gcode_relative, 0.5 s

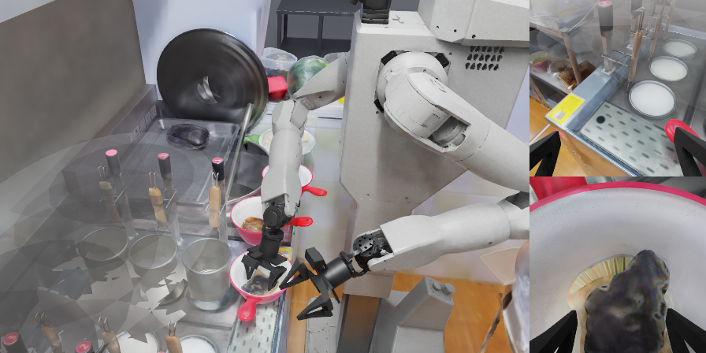R 342 232 23, 20 37 -90, 89 -46 1, 70. L 237 428 192, 80 47 -38, 50 -86 0, 89. Camera 217 1082 982, 11 -82 -56, -99 -13 0

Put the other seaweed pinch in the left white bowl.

T1 G91 G1 X-0.1 Y-0.4 Z23.6 A0.1 B0.0 C0.1 S71.4
T2 G91 G1 X0.0 Y0.0 Z0.0 A0.0 B0.0 C0.0 S89.2
